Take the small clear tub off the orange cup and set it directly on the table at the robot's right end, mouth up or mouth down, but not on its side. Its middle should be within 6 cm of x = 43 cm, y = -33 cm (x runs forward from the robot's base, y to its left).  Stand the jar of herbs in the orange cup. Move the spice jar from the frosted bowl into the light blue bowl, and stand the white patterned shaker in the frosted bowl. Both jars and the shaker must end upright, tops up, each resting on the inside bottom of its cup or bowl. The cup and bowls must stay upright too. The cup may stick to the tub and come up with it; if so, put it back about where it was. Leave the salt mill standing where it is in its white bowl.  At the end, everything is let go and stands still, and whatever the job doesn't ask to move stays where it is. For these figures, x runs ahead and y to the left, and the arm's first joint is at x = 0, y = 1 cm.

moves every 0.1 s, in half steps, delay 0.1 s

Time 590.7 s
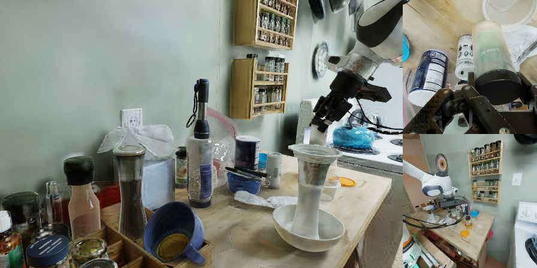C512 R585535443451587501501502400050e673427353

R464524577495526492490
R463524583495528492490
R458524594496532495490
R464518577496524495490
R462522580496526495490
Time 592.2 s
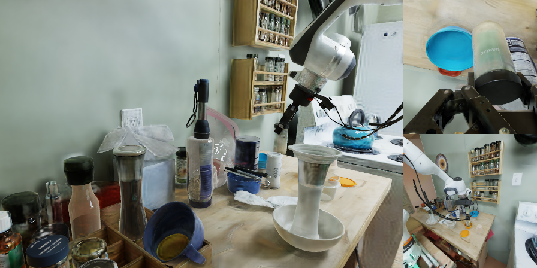C512 R569545480457588519459500409050e632425379

R459520578499526497490
R460522569499522497490
R462520561498520499490
R464516555498520499490
R467514550497518501490
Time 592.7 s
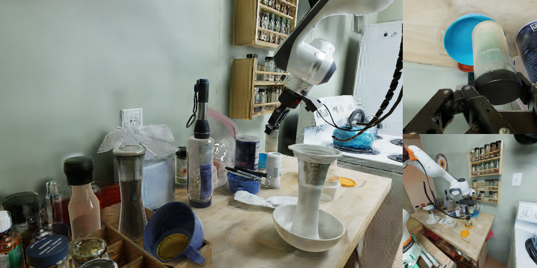C512 R564548493461589525447501415050e619430384

R469512542497516501490
R473510535497514501490
R475510529497512501490
R477508526497512501490
R478508524496510502490
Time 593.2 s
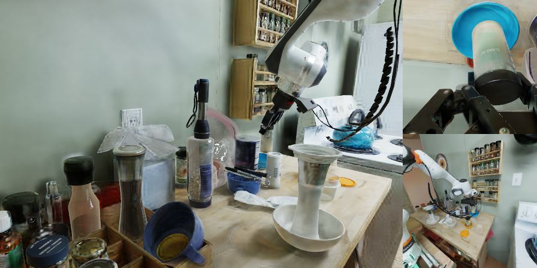C512 R561550498464589527442502418050e613433386

R478508524496510502490
R480508521496508502490
R483506516496508502490
R486506510496506502490
R487504506496506502490
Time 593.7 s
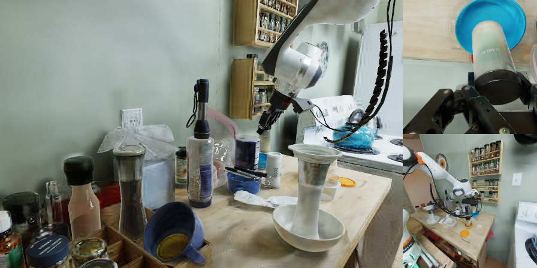C512 R560550501465589529440502420050e610434388

R487504506496504502490
R488502504496504502490
R490502505
R493502503
R496502500
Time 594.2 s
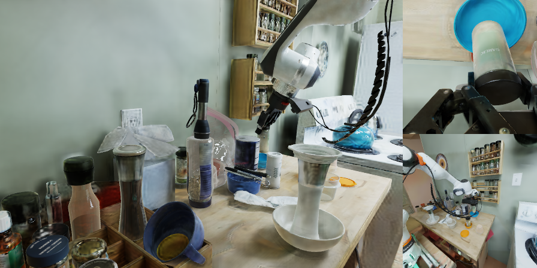C512 R559551502464589529438501421050e610435388

hold
hold
hold
hold
hold
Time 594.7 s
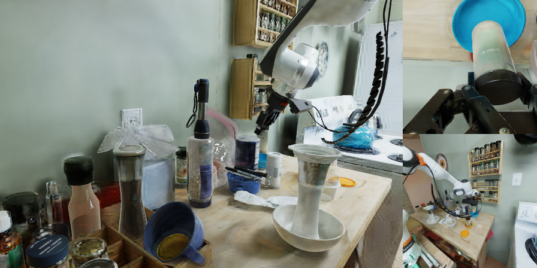C512 R558551502464589528438500422050e609435389

hold
hold
R500528500
R498558503
R497578505
R497572508
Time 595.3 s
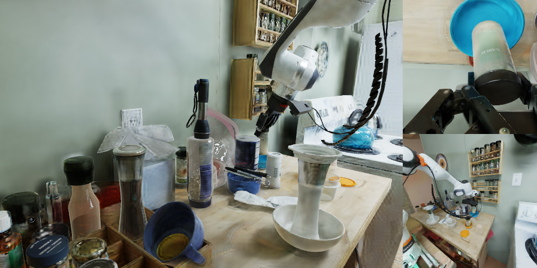C512 R558556500464590526438498421050e608437390

R499556513
R499534516507500500490
R498522515509500501490
R499516513509500501490
R500514512509500501490
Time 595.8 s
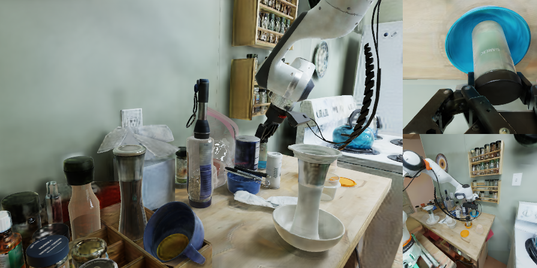C512 R558564501464590525438497422050e605440394

R502514513509500501490
R503514511509500501490
R503510511507500500527
R505508510508500498527
R504506509508500498527
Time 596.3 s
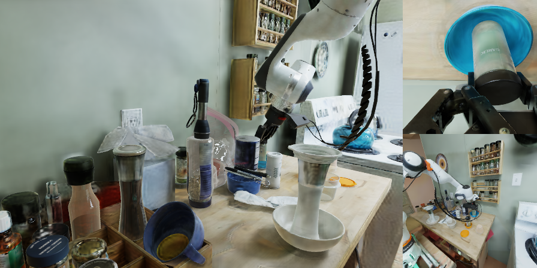C512 R557565501463590525438497422053e604441394

R505506508507500497520
R506462506507500497511
R505418503507500497500
R506376490
R505346470
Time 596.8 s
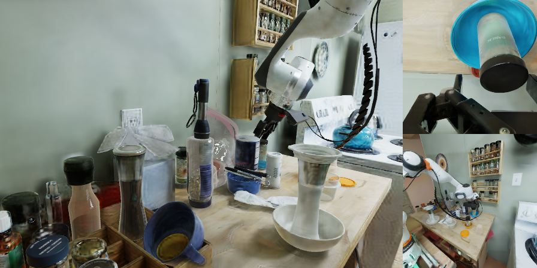C512 R557557504466589528438501421077e607438392

R507358436498488496500
R512382409494476491500
R516434383490464486500
R516472371488460481500
R514500394490470486500
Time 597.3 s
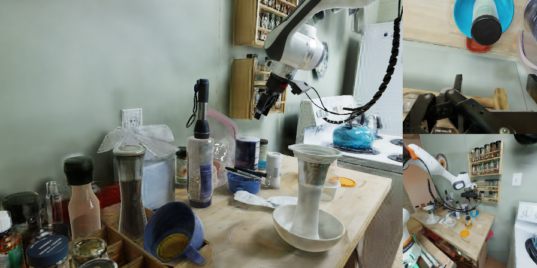C512 R557535495469592523451505413077e619429383

R510520396491468485500
R510534396492464483500
R510532412492470486500
R506534407492466486500
R507534401493460484500
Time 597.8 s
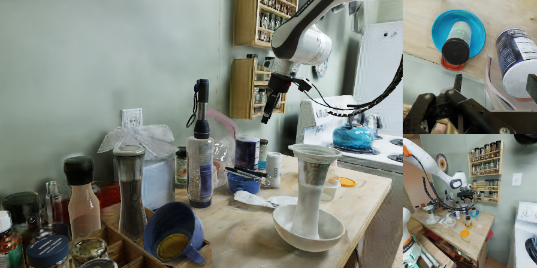C512 R559539482477596514468506406077e625426379

R506528414493466489500
R504530406494462487500
R504532399492458486500
R504526413493464489500
R502526409493462489500
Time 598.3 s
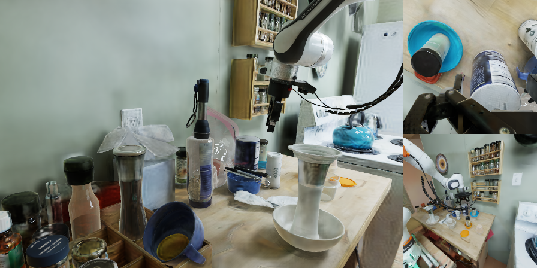C512 R559543471486599508486506401077e627425378

R504526413493462489500
R504526413493462489500
R503520431493472493500
R502516436494474494500
R502514443493476496500
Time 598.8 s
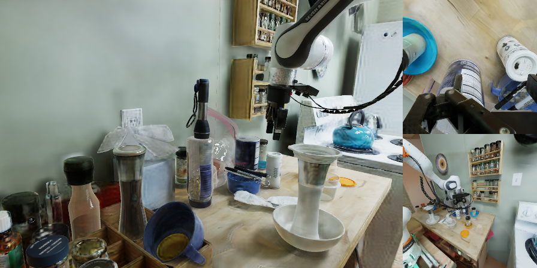C512 R560547460494600504503504400077e628425377

R504514444493478496500
R503514445493480496500
R503512450495482497500
R502512452495482497500
R502510452494482499500
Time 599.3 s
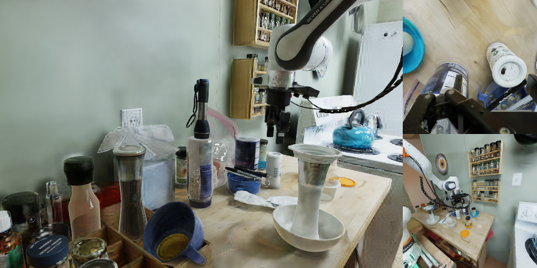C512 R560549456499600502512502401077e628425376

R502510452494482499500
R501508456496484500500
R503506462494488501500
R502504466496490502500
R502502471496490502500
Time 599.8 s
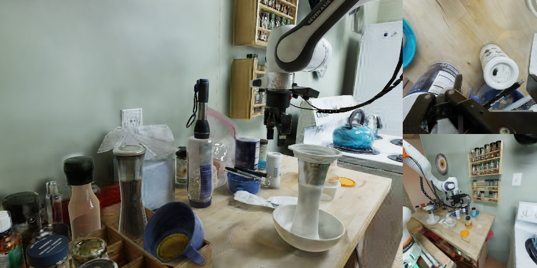C512 R560551453501600501517501401077e628425376

R502502471496492502500
R500502469495492504500
R500502474495494504500
R502502482496496502500
R501500491
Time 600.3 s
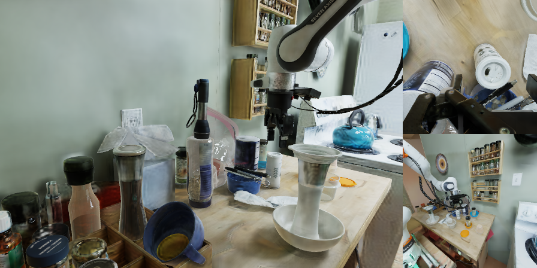C512 R560551449501600500520500402077e630424375

hold
hold
R498502503
R498502503
R498502503
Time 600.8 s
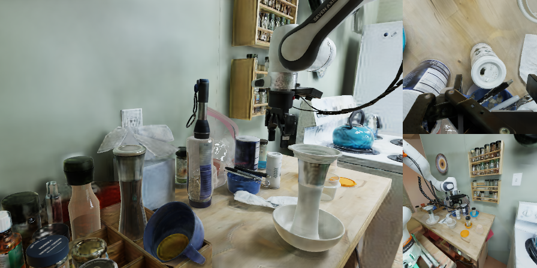C512 R561551449500600500521500402077e631424375

R498502503
R498502503
R498502503
R498502503
R498502503
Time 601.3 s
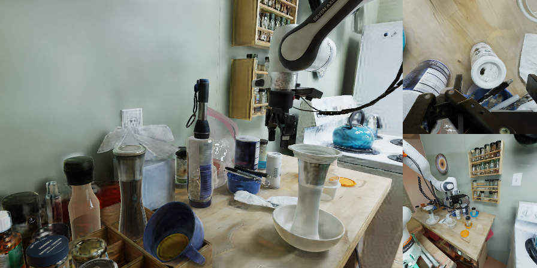C512 R561551448500600499520499402077e630424375

R497528505
R494552506
R494576510
R491592515
R493590515
R495582511
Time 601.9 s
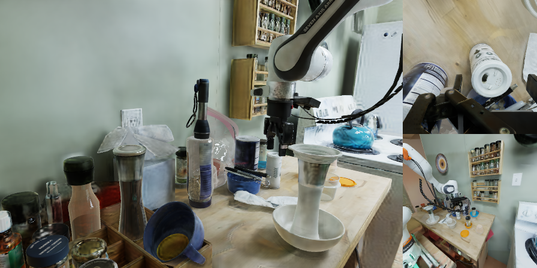C512 R560559448499600497520497402077e624426376

R495560509
R496538507
R496518507503498502460
R495504509503500502460
R495500509503500502460
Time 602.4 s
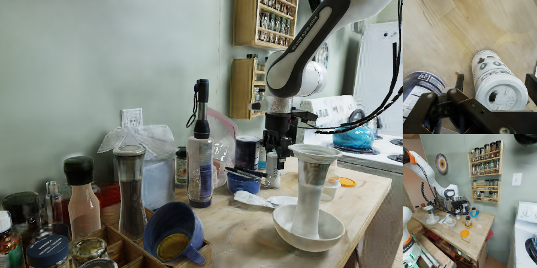C512 R560568449501600498520498402069e615429377

R495500509503500502460
R495500509503500502460
R496500507503500502460
R501478510503500502460
R510456511503500502460
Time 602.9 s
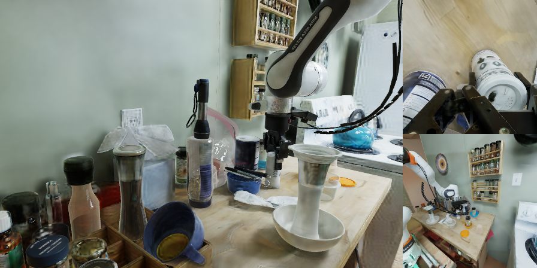C512 R560568449501600498520498402048e617428377

R513424510
R513398506
R521372492
R530358481
R554382465
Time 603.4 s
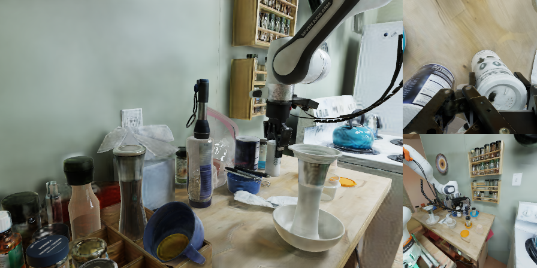C512 R561554451500600500522500403048e627426376

R576412453
R592442442
R600472430
R598488424
R593494426
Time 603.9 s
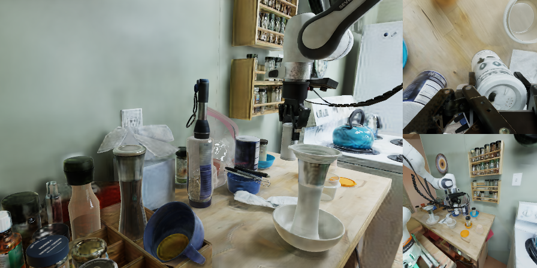C512 R574544445500600499522499402048e648423372

R573496439
R563498447
R554500454
R550502461
R545504465
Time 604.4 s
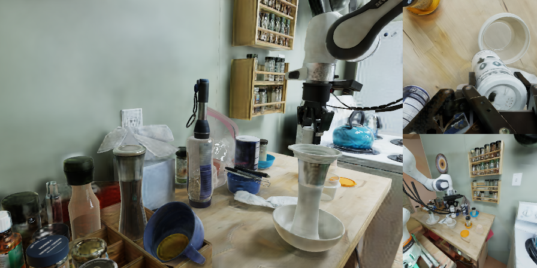C512 R583545438499600498522499402048e661424367

R539502470
R533500473
R530500478
R527500479
R529500480
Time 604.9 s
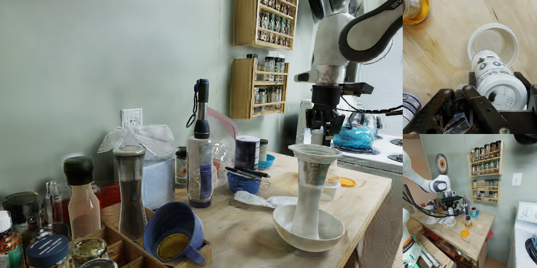C512 R589546434499600498522498402048e667425364

R528500482
R523498486
R517496487
R514494490
R511494493
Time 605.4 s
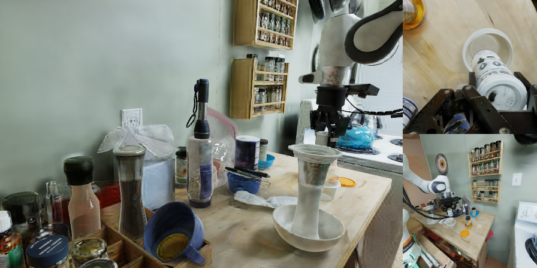C512 R591547433499600498522498402048e669426363

R511494493
R511496493
R511496493
R509496494
R505496496
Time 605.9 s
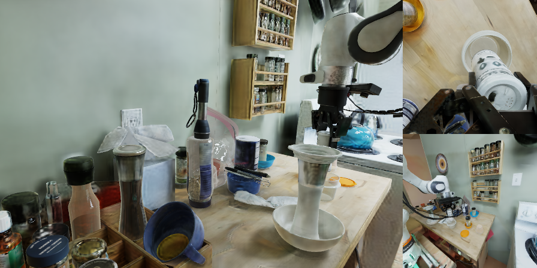C512 R592546432500600500521500402048e671426362

hold
hold
hold
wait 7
R499532502
R499562502
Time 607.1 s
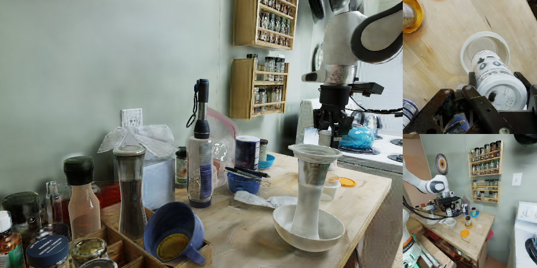C512 R592546431500600499520499402048e671426362

R499572502
R497588508
R495596511
R493584512
R492566509
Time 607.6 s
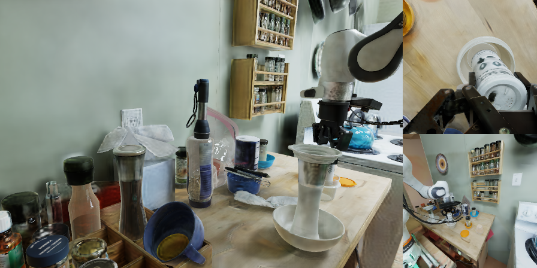C512 R593560431501600500519499402048e662424366

R492548509
R490532508499498506490
R490524508499498506490
R489520507499498506490
R490520505500498507490
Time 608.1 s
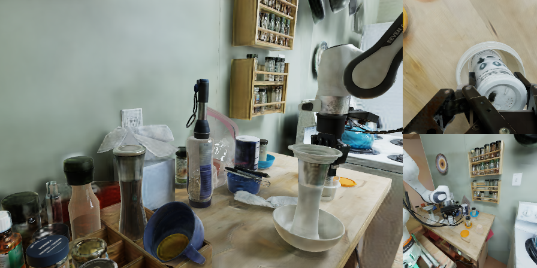C512 R593566431503600500520499402048e654423370

R489520507500498507490
R490520508500498507490
R491516506497498508490
R491512506499498506490
R491512506499500506490
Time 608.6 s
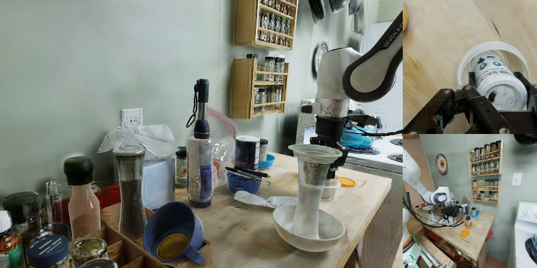C512 R593568432502600500520499402048e651423371

R491510506
R491512506500498504539
R491512506500498504539
R492512505500498504539
R495508504501500503531
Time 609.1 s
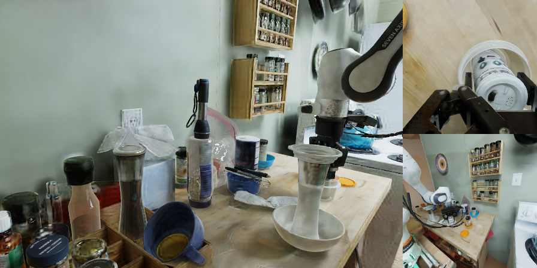C512 R592569432501600500520499402065e651423372

R498502503499500502521
R498494503499500502512
R498460503
R498428503
R500394500
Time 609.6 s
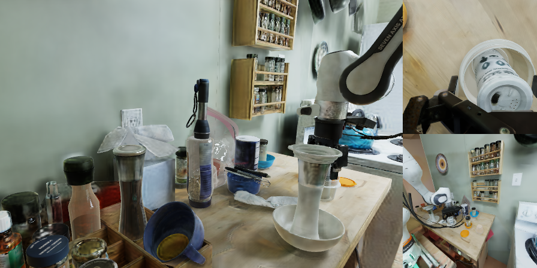C512 R592569433500600499520499402086e651423372

R504368498
R508352498e647526433
R513348498e640532434
R517384496506504499500
R518424497506504499500
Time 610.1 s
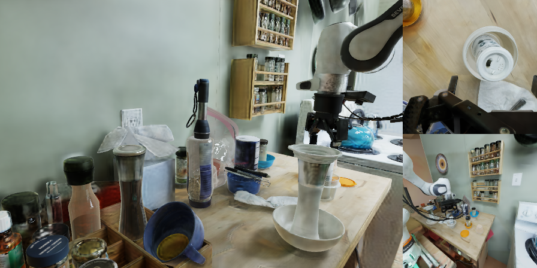C512 R589547433498600497523497403086e666425365

R523460498506506494500
R523480500504506493500
R523486500505506491500
R522488502505506491500
R518486502506504494500
